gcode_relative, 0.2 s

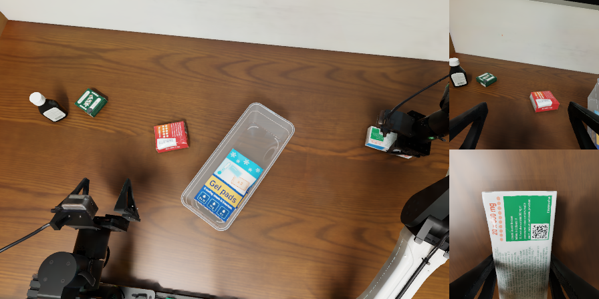R 472 -418 20, 3 17 -98, 97 -25 -1, 49. L 243 260 176, 99 6 -12, 7 -99 11, 89. Camera 156 -1 761, 31 5 -95, 12 -99 -1

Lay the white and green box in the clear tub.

T1 G91 G1 X-10.7 Y14.5 Z33.6 A-0.9 B-1.6 C2.6 S43.2
